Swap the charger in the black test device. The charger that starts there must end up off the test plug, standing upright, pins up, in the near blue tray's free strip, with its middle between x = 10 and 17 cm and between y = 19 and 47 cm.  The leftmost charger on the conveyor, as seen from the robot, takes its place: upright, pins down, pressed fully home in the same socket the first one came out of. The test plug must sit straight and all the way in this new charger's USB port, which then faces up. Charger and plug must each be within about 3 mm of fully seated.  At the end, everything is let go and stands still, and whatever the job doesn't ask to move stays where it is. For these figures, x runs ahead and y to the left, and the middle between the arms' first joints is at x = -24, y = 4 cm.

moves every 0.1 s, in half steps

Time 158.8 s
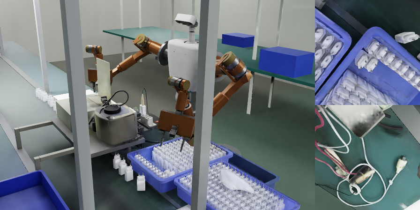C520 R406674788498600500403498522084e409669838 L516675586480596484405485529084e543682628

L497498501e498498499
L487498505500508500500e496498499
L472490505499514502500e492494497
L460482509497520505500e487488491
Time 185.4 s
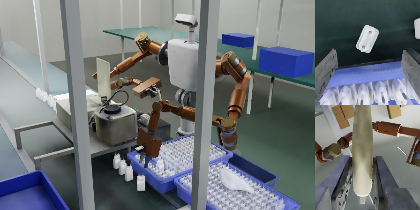C520 R503645696556501417578466552013e408670816 L484702597477597489456500590046e573640563

hold
hold
hold
L498506499501510496500
L497512498501518491500
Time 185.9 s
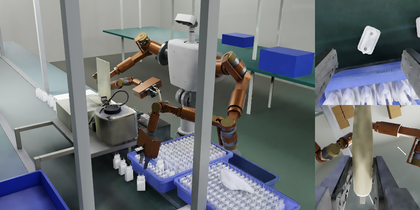C520 R503645696556501417578466552013e408670816 L483704596478597490461501592046e572639564

L493522496504528483500
L490530493507538476500
L489528495506536477500
L491526496506532480500
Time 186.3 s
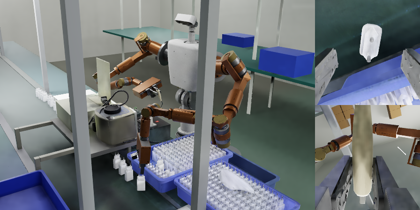C520 R503645696556501417578466552013e408670816 L481710595493600498487501599046e565638565

L492536497504524486494
L494544498502516489494
L497552501502508494500
L499556502
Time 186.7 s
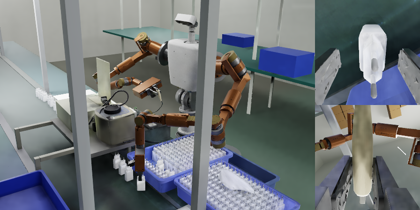C520 R503645696556501417578466552013e408670816 L480719594499600500497500600042e561640568

L502544501
L502530501
L500514500
hold
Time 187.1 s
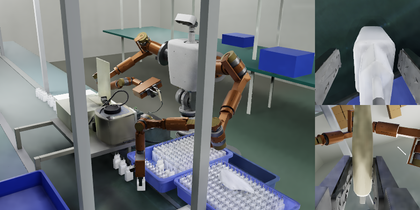C520 R503645696556501417578466552013e408670816 L481725594499600500497500600042e561642569

hold
hold
L501500503500502500493
L501500506500502500493
L501500503500500500478
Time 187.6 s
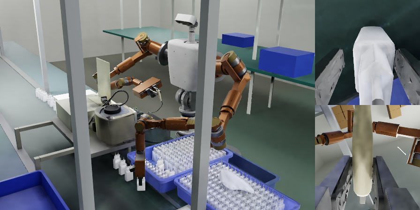C520 R503645696556501417578466552013e408670816 L481725594499600500498500600030e561642569

L499500502500500500479
L499500502500500500493
L500500500500500500493
L500500500500500500492
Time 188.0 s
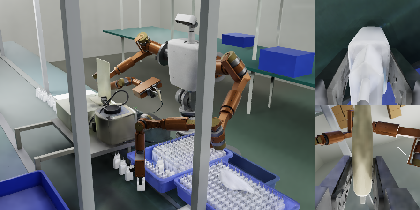C520 R503645696556501417578466552013e408670816 L481725594499600500498500600024e561642569

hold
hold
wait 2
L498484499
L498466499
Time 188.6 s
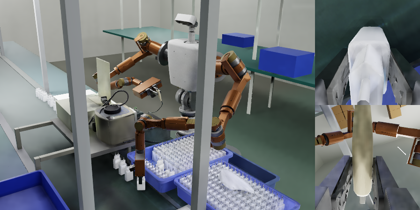C520 R503645696556501417578466552013e408670816 L480723595499600500498500600024e560641569

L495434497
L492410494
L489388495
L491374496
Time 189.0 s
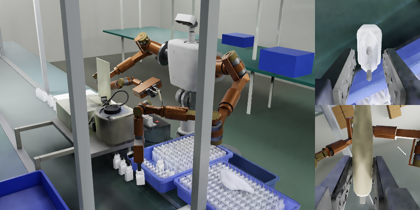C520 R503645696556501417578466552013e408670816 L479703594500600500498500600018e559633566

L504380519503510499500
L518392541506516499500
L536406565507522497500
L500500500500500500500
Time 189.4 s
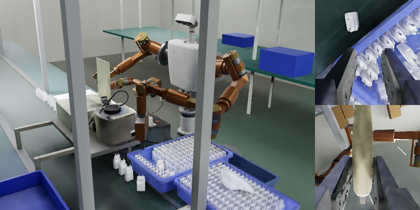C520 R503645696556501417578466552013e408670816 L482683602500600504507496600017e557625564

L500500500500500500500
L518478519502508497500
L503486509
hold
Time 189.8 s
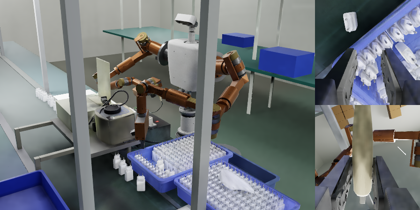C520 R503645696556501417578466552013e408670816 L484682603501600504509496599017e557625564

hold
hold
L499518494499498502530
L496536488497496501530
